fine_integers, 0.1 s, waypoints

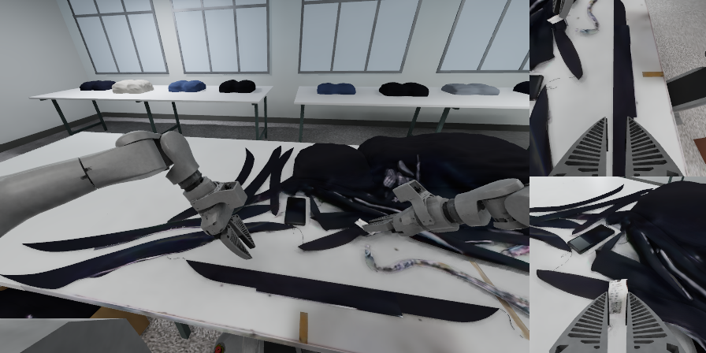R 286 -313 78, 57 37 -73, 54 -84 0, 29. L 169 83 108, -10 -49 -87, -98 19 0, 30. Base. Camera -235 27 593, 85 1 -52, 0 -100 -2
28636,-31315,7792,-26293,-7765,-10352,2917,16939,8277,10769,17218,-20819,4574,2977,0,0,0

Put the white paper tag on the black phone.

30212,-29059,7612,-26293,-7765,-10352,2567,16970,8288,10801,17224,-20749,4499,2939,-77,-46,-6
